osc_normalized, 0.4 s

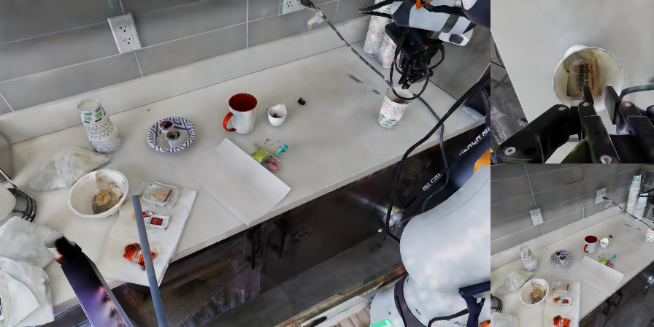R 519 -382 159, 4 -1 -100, 98 -21 4, 20. Camera -22 374 747, 58 -25 -78, -39 -92 0

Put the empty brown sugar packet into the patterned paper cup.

[-0.156, 0.118, 0.244, 0.022, 0.072, 0.010, 0.55]
